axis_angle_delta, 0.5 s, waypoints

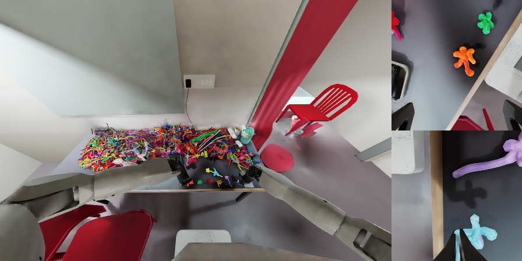R 425 -262 45, -2 17 -98, 100 3 -2, 4. L 443 141 134, 10 -17 -98, -87 -49 -1, 89. Base. Camera 157 61 899, 69 1 -73, 0 -100 -1

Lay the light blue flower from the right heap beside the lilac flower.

right position: 0.3 -0.2 -0.8; rotation: -0.58 -0.81 0.03 0.7; gripper: 2.4
left position: 0.0 0.0 0.0; rotation: 0.60 -0.79 -0.16 0.1; gripper: 9.0
base: 0.0 0.0 0.0
